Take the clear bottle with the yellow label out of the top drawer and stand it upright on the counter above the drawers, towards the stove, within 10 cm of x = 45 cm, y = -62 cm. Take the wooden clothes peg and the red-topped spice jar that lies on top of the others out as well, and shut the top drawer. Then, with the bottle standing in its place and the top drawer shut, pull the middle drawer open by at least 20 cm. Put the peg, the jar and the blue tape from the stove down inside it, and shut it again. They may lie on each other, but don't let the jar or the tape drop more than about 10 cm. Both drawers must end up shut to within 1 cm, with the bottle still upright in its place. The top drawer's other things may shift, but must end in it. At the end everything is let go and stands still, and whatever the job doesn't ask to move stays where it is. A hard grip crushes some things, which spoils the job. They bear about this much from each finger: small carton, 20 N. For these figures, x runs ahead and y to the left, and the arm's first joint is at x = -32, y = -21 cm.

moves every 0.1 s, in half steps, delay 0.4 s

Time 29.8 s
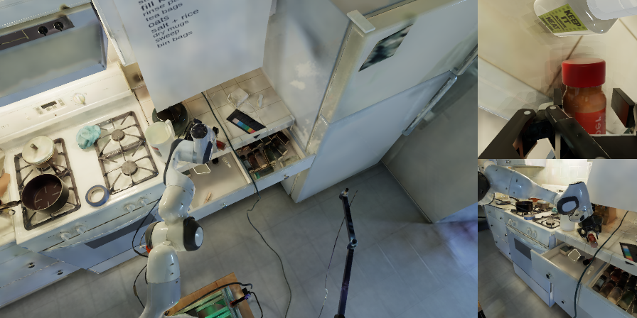C563 R467855458508592539543462582056e442783315

hold
hold
hold
hold
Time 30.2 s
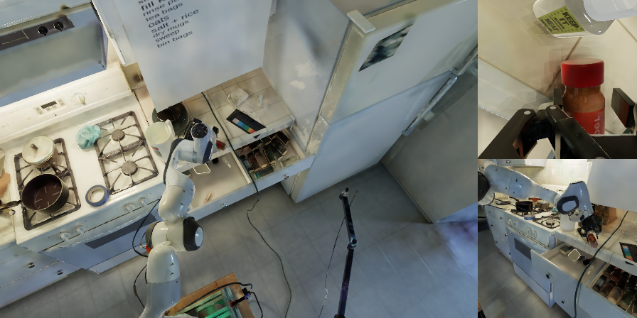C563 R467854458508592538544462582056e442783315

hold
R498480490
R497458482
R496438461499502503492
R497426441497506503492
R499442413494514507494
R502462392493520509500
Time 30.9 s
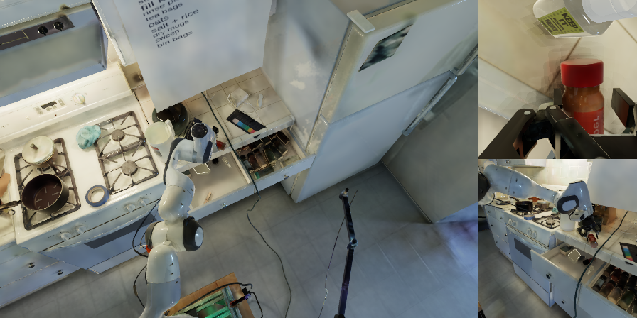C563 R467853458508592539544462582056e442782315

R505484378492526512500
R502502371492532512500
R496512367490536514500
R488522368490540514500
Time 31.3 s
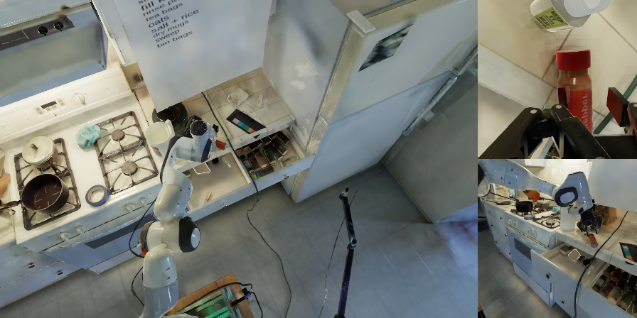C563 R468844454508592538547463580047e440772312

R481526370491542516500
R475534377491544516500
R470538381490546519500
R466544389490548519500
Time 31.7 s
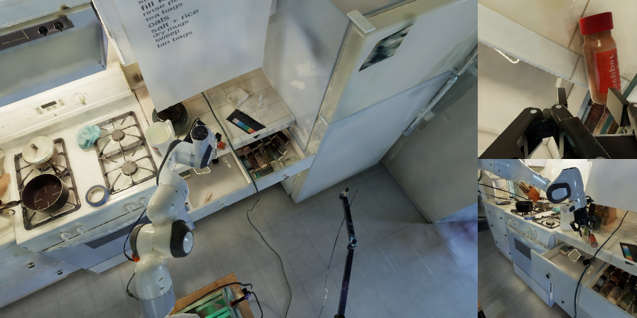C563 R470843440508595531561470573047e436758305

R462548395490550519500
R459554402489552517500
R454556408489552517500
R454562417491548516500
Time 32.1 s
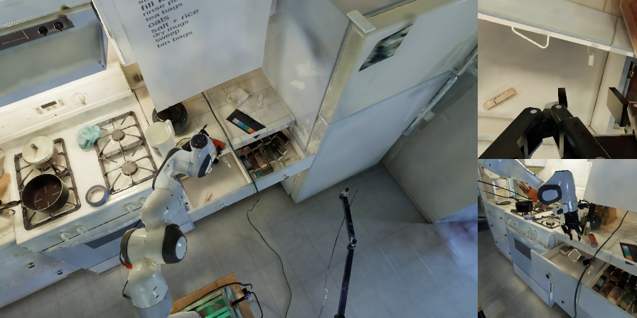C563 R468849425507597523578480559047e433750299

R456566423491546516500
R464572434494536513500
R472578444497528508500
R476584454498524505500
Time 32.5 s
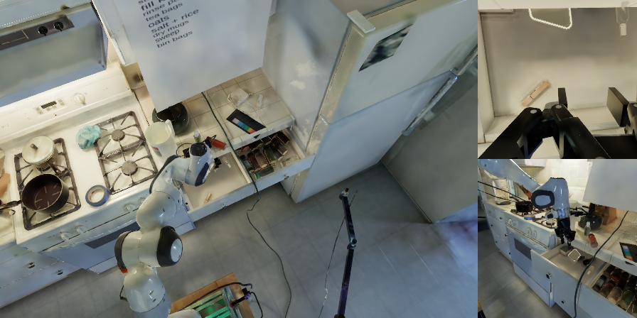C563 R464858412503599515592491538047e430747297

R481594467501516502500
R484596476503510501500
R491576486
R495568491
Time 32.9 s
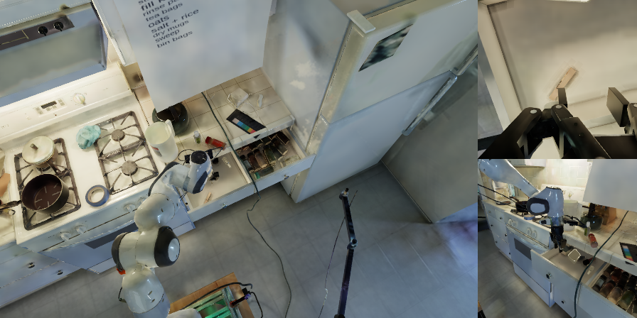C563 R460868403498600509598500520047e428748296

R496556495e494524517
R497550497e495522515
R497546497506496498500
R497540499505496496500
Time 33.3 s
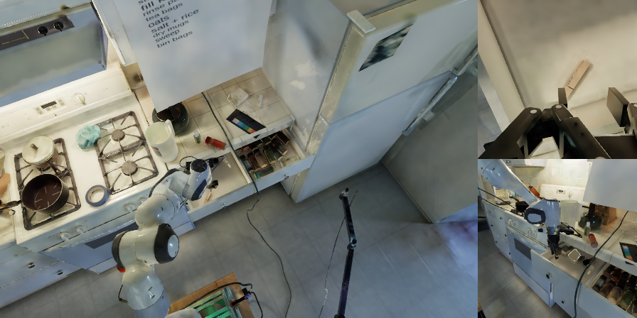C563 R458880399497600508599501514047e427751299

R496536500505496496500
R494530500504496499500
R494528500504494499500
R494526502506494498500
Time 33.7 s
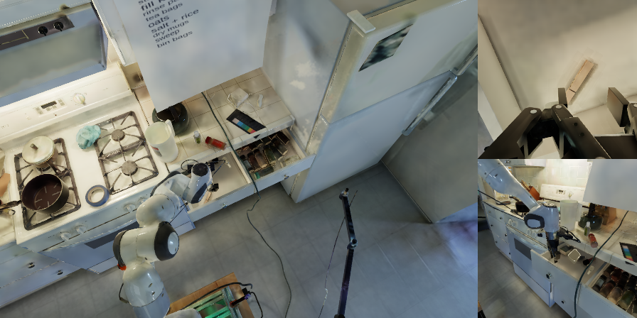C563 R458887398497600508599502513047e426754301

R497528503506496498500
R497524503506496498500
R496520501504496499500
R497514503504496499500
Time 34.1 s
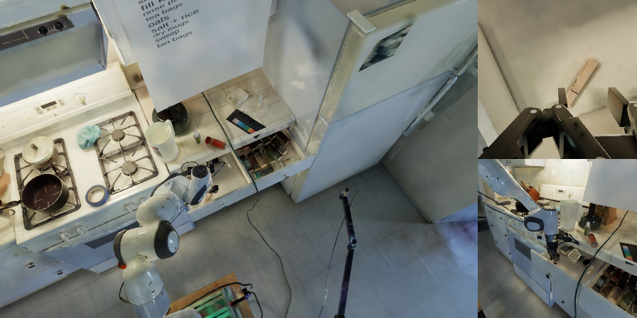C563 R458890397498600508599501513047e425756302

R498510505504496500500
R498508505506496500500
R498508505506496500500
R497506503
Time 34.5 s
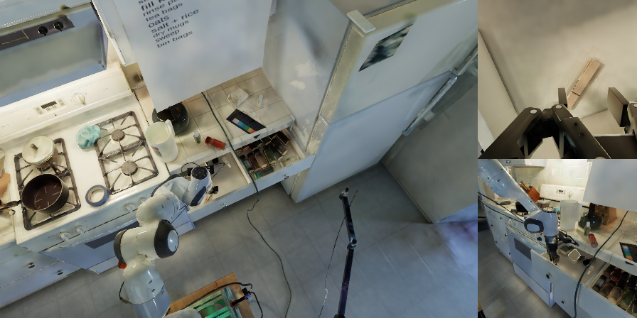C563 R458893396498600508599501513047e425757303

R499506498
R499502496
R500500496
hold
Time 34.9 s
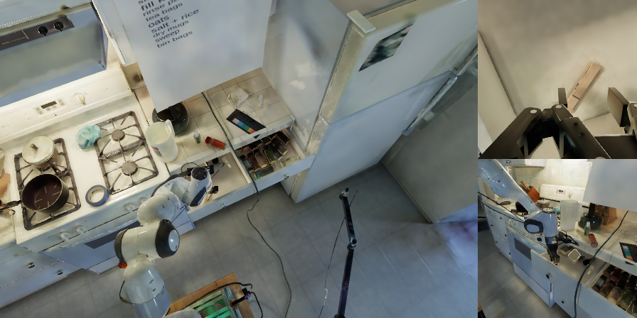C563 R457893397498600510599501514047e426757303

hold
hold
hold
hold
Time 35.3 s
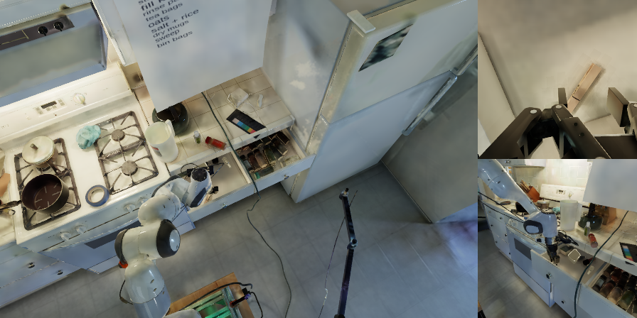C563 R457894397498599510599500515047e426758303

hold
hold
hold
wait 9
R499524496497496499500
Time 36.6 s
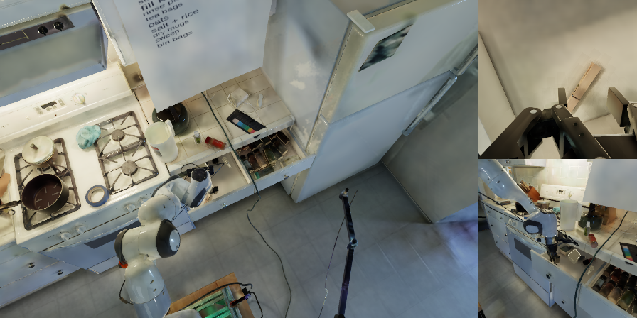C563 R457894397498599511599500514047e426757303

R500544494496494500500
R500556496496494500500
R504562500
R507556506
R509550514
R507536519
R507526523
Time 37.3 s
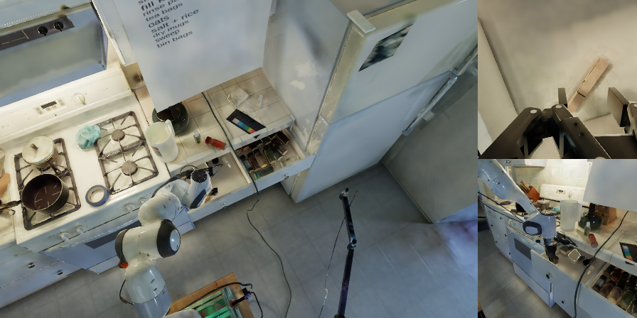C563 R456897395497600509599501517047e426758304

R507520523
R507518523
R509518522
R508518521
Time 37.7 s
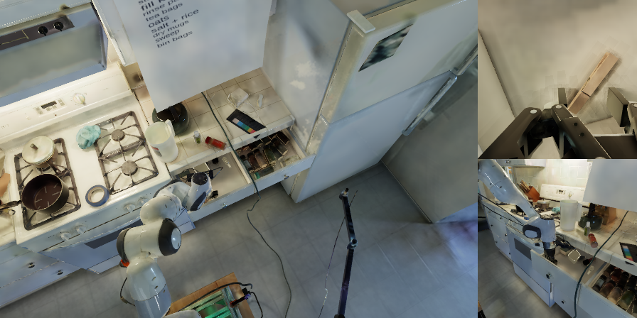C563 R457901393497600507599501517047e426760305

R507518519502500499460
R505514513501500497460
R503510507499500498460
R500502504500500500464
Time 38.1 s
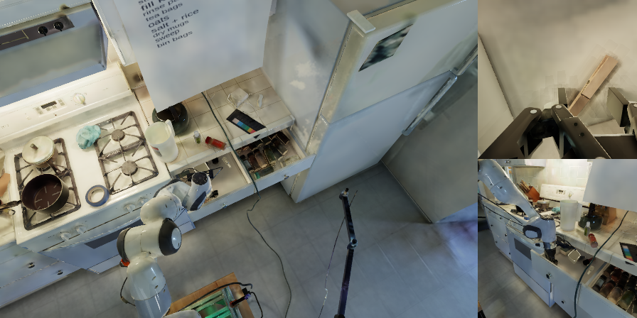C563 R457902394497600508599501517047e426761306

R498498501500500500473
R499498496500500500483
R500498494500500500490
R500498496500500500490
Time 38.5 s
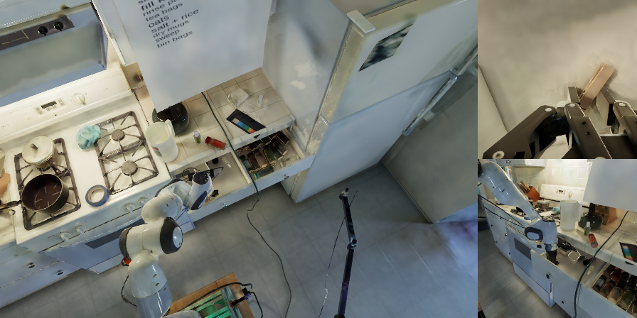C563 R458904396498600509598500517022e427764307

R500498496500500500490
R500498496
R500498496
R500498496
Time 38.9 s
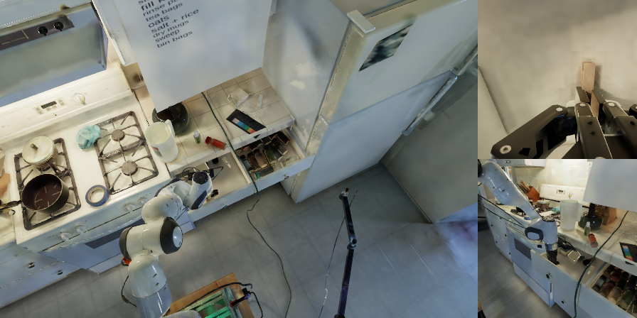C563 R457904397498600509598500518010e427764307

R500498496
R500476496
R500454496
R499424496
R498398494
R492366501
R487342505497496503490
R485328512497496503490
R485322516498496505490
R484324521497496503490
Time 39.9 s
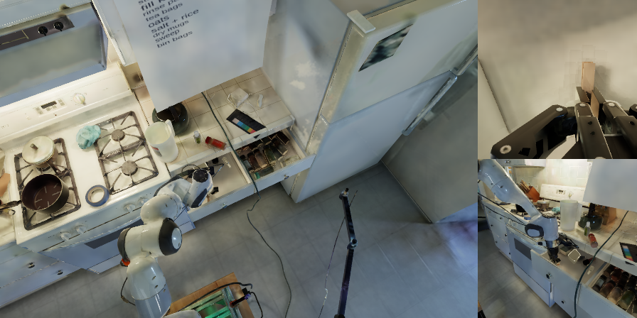C563 R458897399498599511598500518010e427760305

R485330529497496503490
R486356535496496501490
R486384542496496501490
R486414552
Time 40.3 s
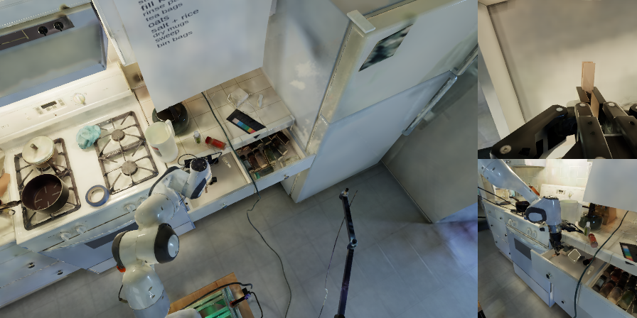C563 R457874404496599513598501521010e427750298

R486434563496498500490
R487458578496496500490
R487478590
R486494599497496497490
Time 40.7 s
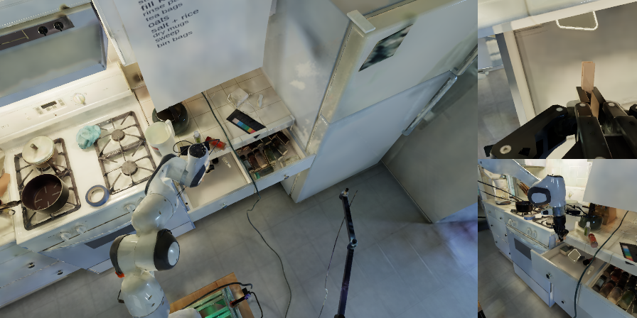C563 R454852411492598515597505524010e429744293

R482512605497498499490
R477522607498498501490
R477526603
R482524582498500501490
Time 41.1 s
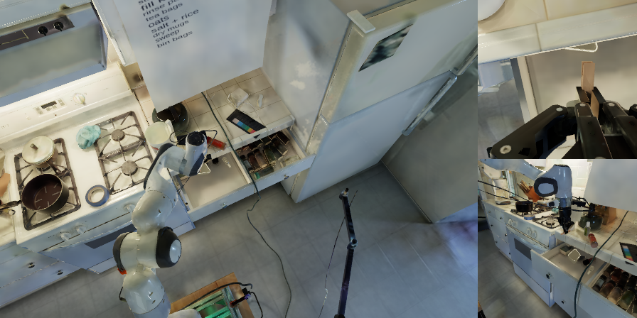C563 R451844420489598516596506528010e430748297

R485530568
R486532552497500499490
R487532544
R489524532
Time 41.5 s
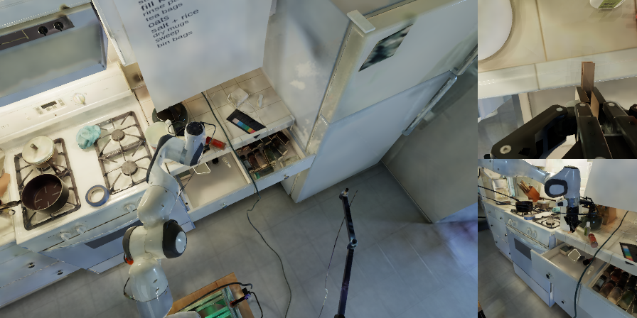C563 R448845433488598517595506530010e432759305

R490522523
R491520516
R492520512
R491520510
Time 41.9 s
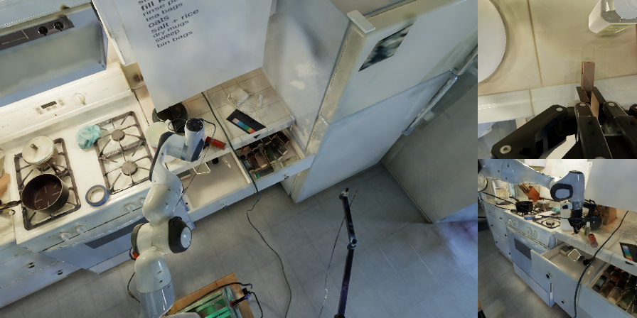C563 R447850440488598517595506531010e434769310

R492518507
R491518505
R491518505e495536510
R491514504e495532510
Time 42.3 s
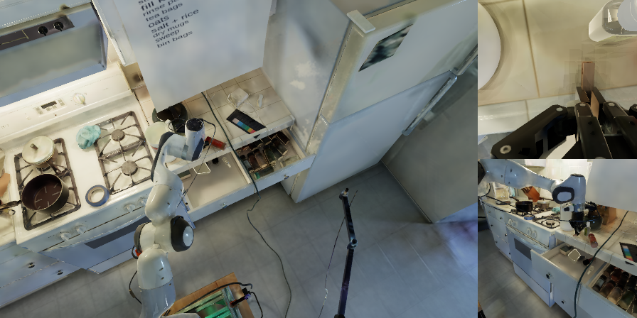C563 R446853443489598517595505532010e435774312

R494508502
R494506500
R493502498
R492502497
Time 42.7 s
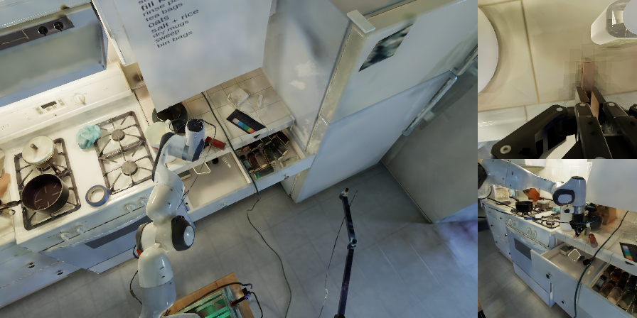C563 R446855443487598518595507531010e435776313

R492502497
R493502498
R496502500497500499524
R500502500498500501524
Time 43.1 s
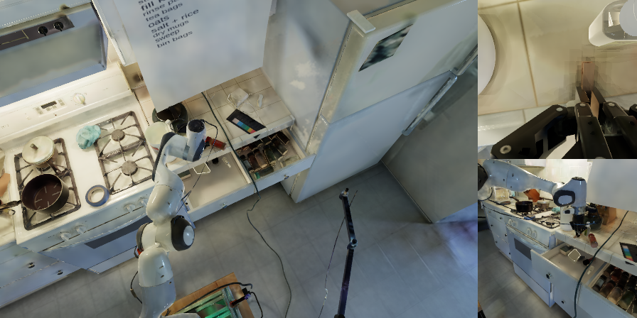C563 R446856444487598518595507530010e435778313

R503500501500502500524
R504500500500502500515
R503498501501502502506
hold
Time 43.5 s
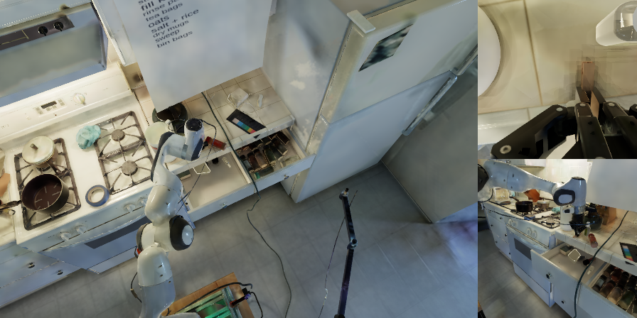C563 R445856443488598516595506531014e434779314

hold
hold
hold
hold
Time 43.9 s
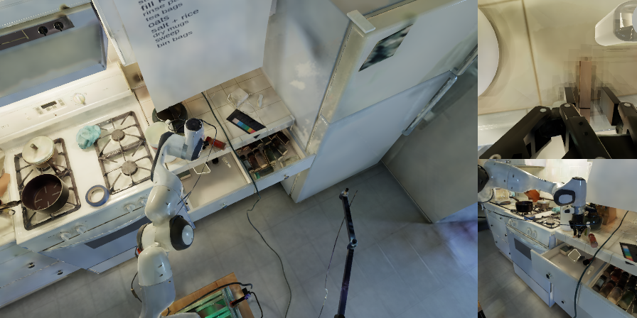C563 R445856444489598516595506531034e435779314

hold
hold
hold
hold
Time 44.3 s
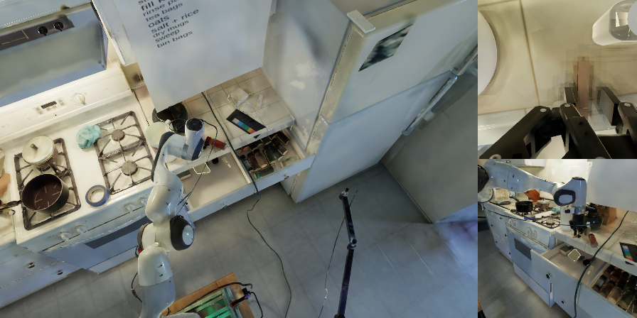C563 R445856444488598516595506530034e435779314

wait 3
R504476494
R507456491
R513438472500500500466
R519428450497500499466
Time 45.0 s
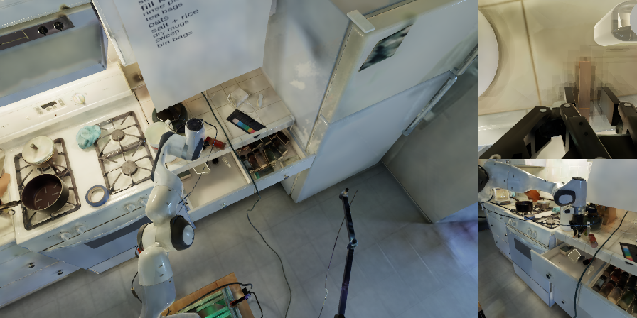C563 R445856444488598516595507530034e435779314

R526450417495498498469
R527474391495498498478
R528496376494498496488
R526512366496498495500
R527520362497496497500
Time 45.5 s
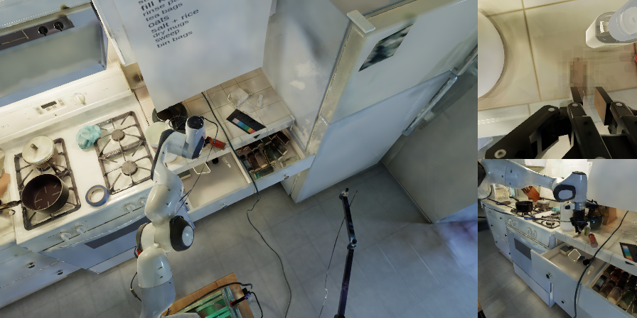C563 R446849443487597518595507530017e435774312

R527522357497496497500
R529520356499494496500
R530518358500494496500
R528516361501492497500
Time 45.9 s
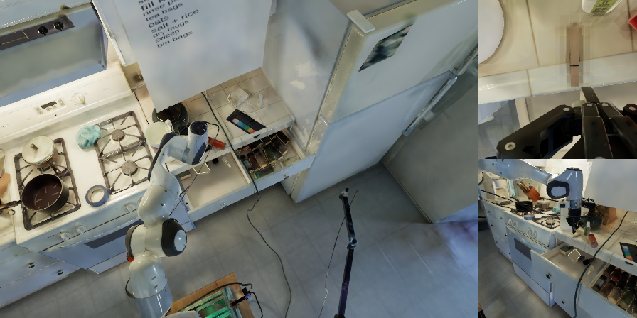C563 R450847433487598517595508529000e431760305

R528516361501490497500
R529514363503488497500
R528514365505488496500
R528514365506486498500
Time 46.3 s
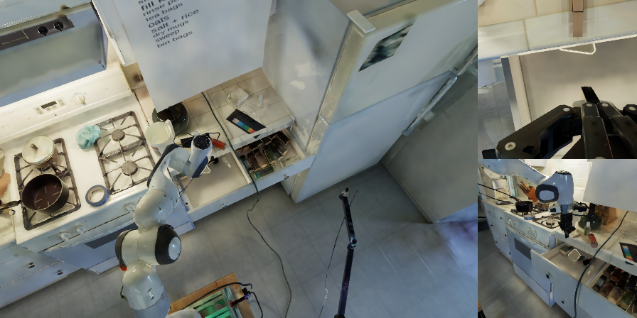C563 R455850418487598517595507530000e429749297

R527516368507484497500
R526516370508484499500
R525518373511482500500
R522522376511482500500
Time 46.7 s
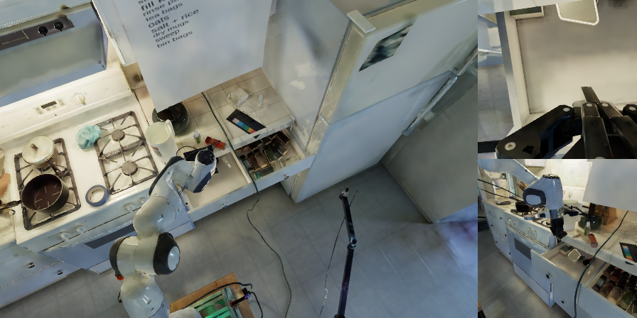C563 R459854403487597518594506534000e430740289

R523524380511482502500
R521536392511482502500
R519548403511482502500
R513566422511486500500
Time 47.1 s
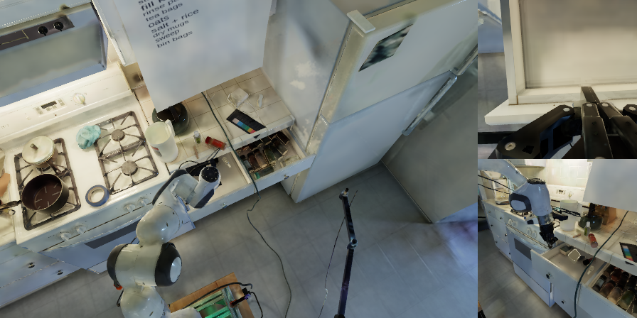C563 R464858389487597520591504541000e433734282

R509580439507488497500
R506578459505492496500
R506576476502494495500
R508566488500496496500
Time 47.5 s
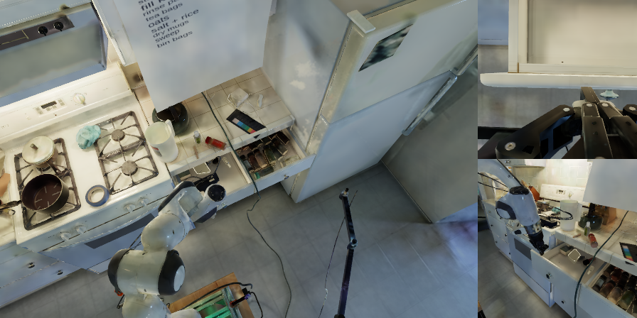C563 R467864376484596524588503548000e436731277

R511558494500496494500
R513546501
R515540505
R510528515503498497500
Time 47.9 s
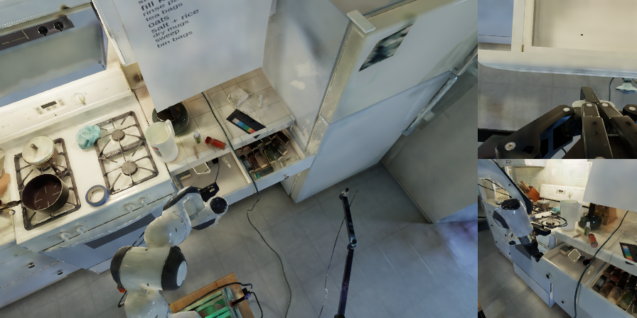C563 R466874370482595526586502551000e437733280

R507518523
R503512531504500499500
R500508534
R498508535504500499500
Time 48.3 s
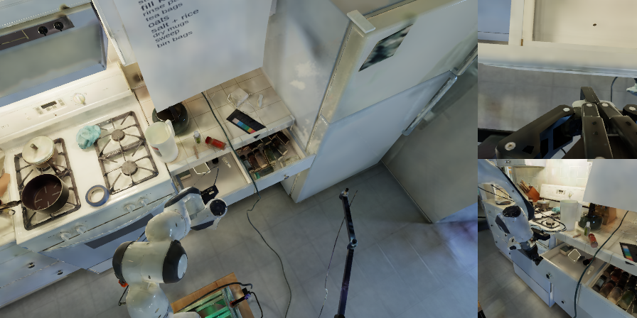C563 R465880370482595526586502552000e437736285

R493508539506500500500
R489506545506500500500
R488506547506498500500
R486506552507498502500
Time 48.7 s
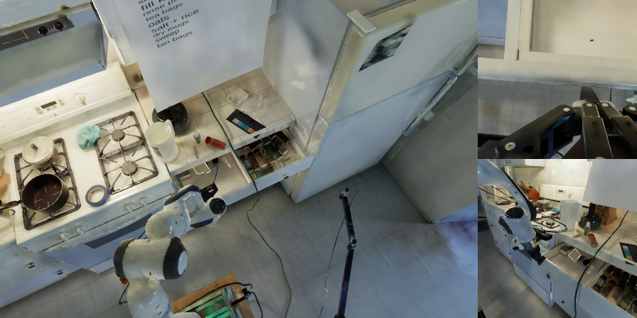C563 R464881374482594527586502552000e436737287

R485504555509498501500
R481504563510498503500
R478504571512498504500
R470504584515498505500
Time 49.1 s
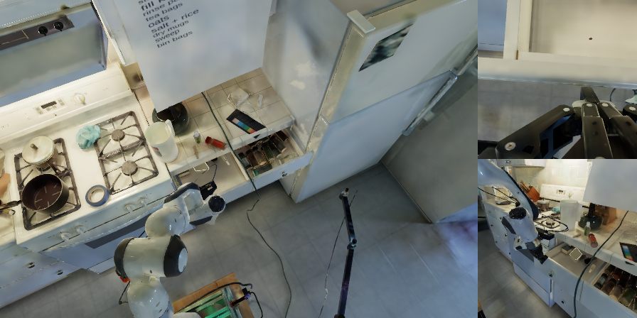C563 R462882378481594529586502551000e436739289

R464504597517498506500
R461504605518498508500
R458502610518498508500
R456502611520498507500
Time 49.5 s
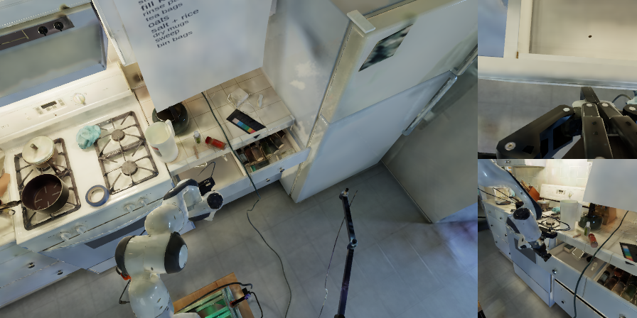C563 R458882385479592533586502551000e435742292

R456502611521496509500
R458504610521496509500
R460504609519496510500
R465506599515498505500
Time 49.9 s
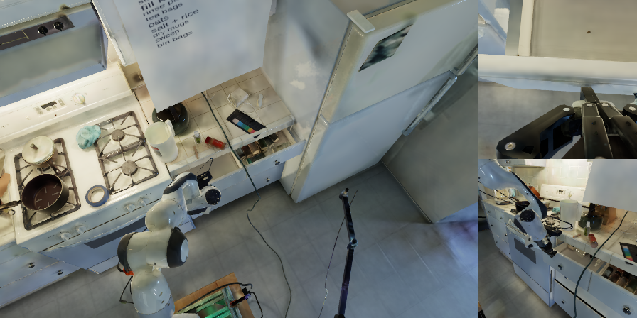C563 R452882398475588540586502551000e435746296

R469506589510498503500
R477506575507498502500
R483506562
R488508552
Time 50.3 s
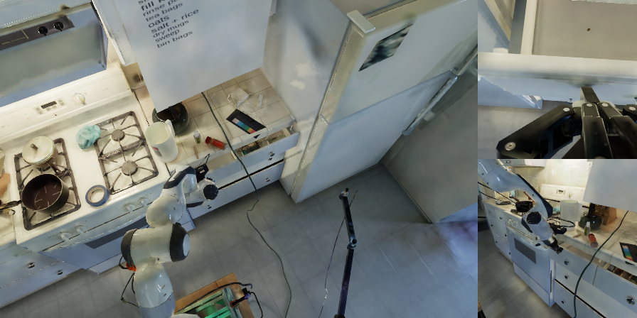C563 R445881411470583547586502551000e435752300

R488508543
R489510538
R490510536
R494510528
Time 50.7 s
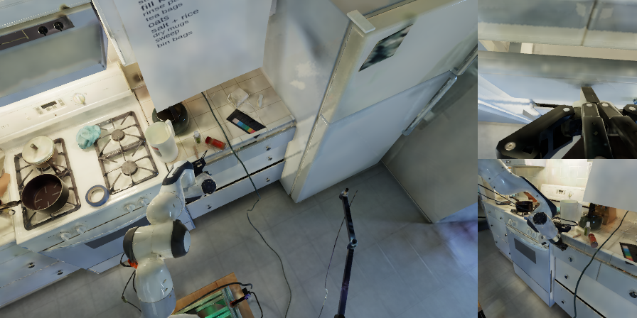C563 R441881421468581550586501552000e434757304

R495510526
R494510524
R496510523498498494500
R494510524498498494500
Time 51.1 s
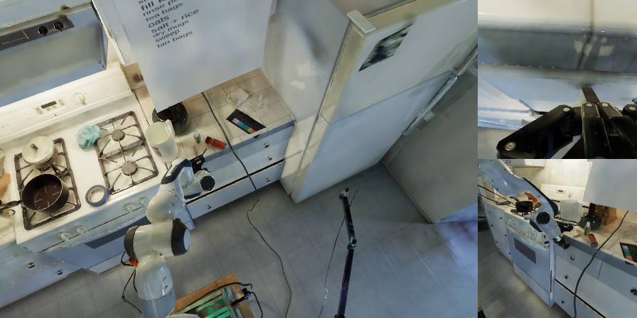C563 R439881425468580551586502551000e434759305

R495510526498498494500
R492508529
R491508527
R491506527
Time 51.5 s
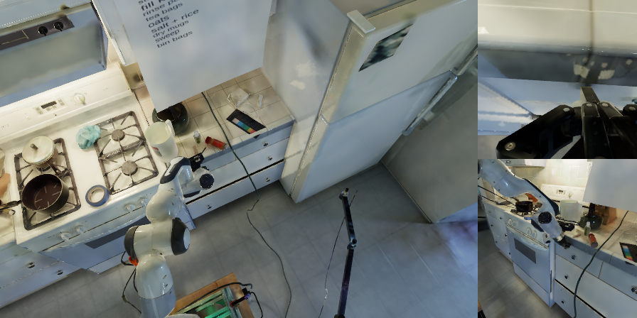C563 R438881427468580551586502551000e433761306

R488504526
R488504526
R488502526
R488502526
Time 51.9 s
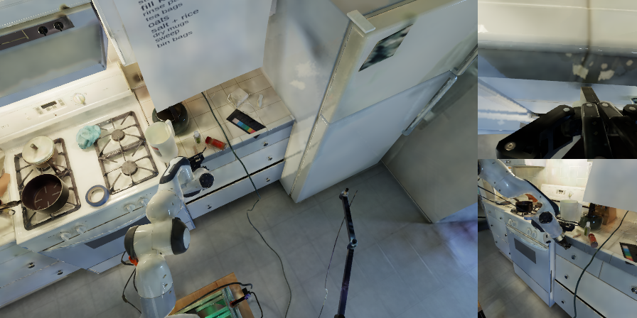C563 R439882428469581550586502551000e433762307

R488502526
R488502526
R498510507
R507518489
R520532467
R533546445
R542566431501498497540
R549576426501498497540
R543588439504500499540
R536598454504500499540
